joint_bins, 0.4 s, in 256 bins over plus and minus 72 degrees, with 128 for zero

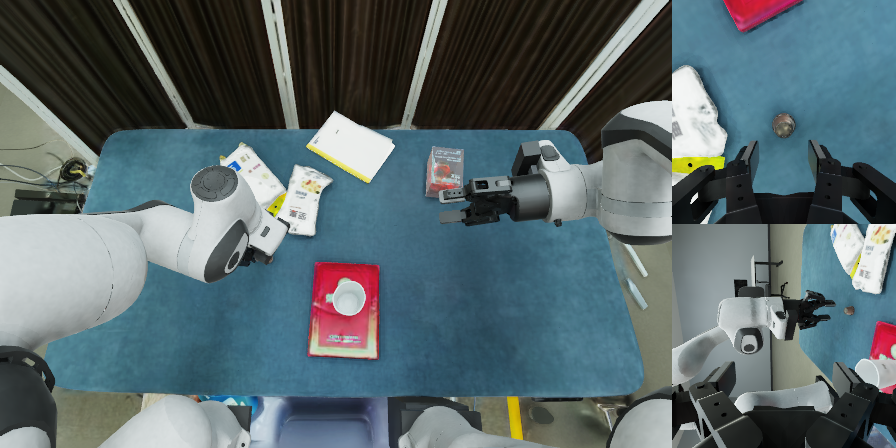R joints 2 -2 -29 -136 58 82 -95, 407 -202 329, -5 97 -25, 1 -25 -97, 85. L joints 43 5 -54 -154 10 157 53, 403 163 90, 0 0 -100, -89 46 0, 45. Camera 154 -26 902, 36 1 -93, 2 -100 -1

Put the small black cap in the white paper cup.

128 128 128 128 128 128 128 254 119 139 142 129 152 133 110 109
